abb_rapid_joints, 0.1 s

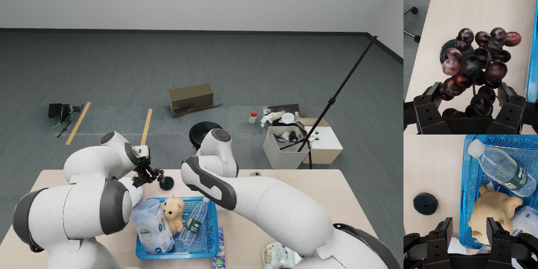R joints 25 -12 8 -137 21 132 52, 398 55 289, 0 28 -96, -98 -20 -6, 40. L joints 1 2 10 -139 -33 138 64, 491 286 169, 9 -35 -93, -96 -29 1, 63. Camera -74 1 1110, 68 4 -73, 8 -100 2
T_ROB_R: MoveAbsJ [24.8,-12.4,7.6,-137.0,20.9,131.8,52.3], vmax, fine, tool0;
T_ROB_R: g_MoveTo 39.7;
T_ROB_L: MoveAbsJ [1.2,2.2,9.6,-138.5,-32.6,137.7,64.1], vmax, fine, tool0;
T_ROB_L: g_MoveTo 63.0;

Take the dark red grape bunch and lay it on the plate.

T_ROB_R: MoveAbsJ [25.2,-15.2,10.4,-139.5,17.7,133.0,58.1], vmax, fine, tool0;
T_ROB_L: MoveAbsJ [2.9,4.6,11.0,-137.7,-33.2,138.0,68.1], vmax, fine, tool0;
T_ROB_L: g_MoveTo 35.0;
